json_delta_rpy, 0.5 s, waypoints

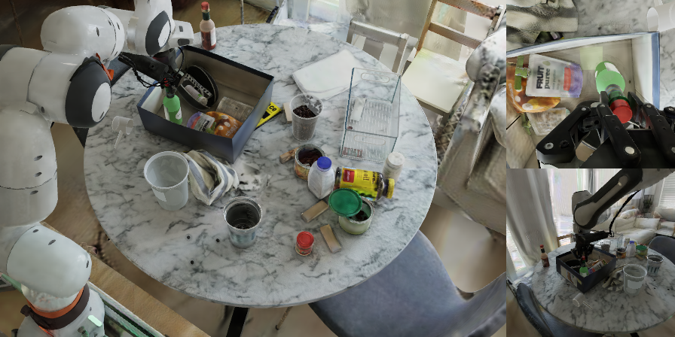R 611 187 158, 1 0 -100, 2 100 0, 28. Camera -144 -608 1266, 48 32 -82, 56 -83 0

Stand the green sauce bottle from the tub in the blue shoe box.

{"arm": {"position": {"x": -2.7, "y": -1.1, "z": -0.4}, "rotation": {"roll": -0.2, "pitch": 0.1, "yaw": 0.0}, "grip": 0.00}}
